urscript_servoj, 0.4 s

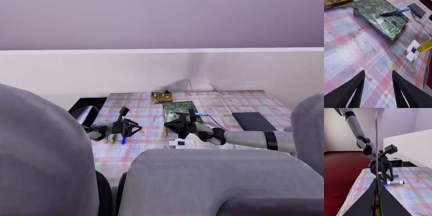R joints -31 62 -80 -117 36 -42 -30, 298 41 188, 0 99 17, 100 0 0, 3. L joints -75 78 -117 -104 75 -20 -33, 342 199 103, 39 -77 -51, -71 -60 37, 47. Torso joints 260. Base. Camera 60 60 547, 69 1 -72, 1 -100 0
servoj([-0.5480, 1.0757, -1.3949, -2.0409, 0.6306, -0.7372, -0.5315]) # right
rq_move(248) # right
servoj([-1.3172, 1.3691, -2.0492, -1.8189, 1.3037, -0.3492, -0.5777]) # left
rq_move(123) # left
set_torso([0.260])
set_base([0.000, 0.000, 0.0000])

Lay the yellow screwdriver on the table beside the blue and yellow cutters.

rq_move(255) # right
servoj([-1.0458, 1.2814, -1.9739, -1.6623, 1.2334, -0.8644, -0.8011]) # left
rq_move(119) # left
set_base([0.000, 0.000, -0.0002])
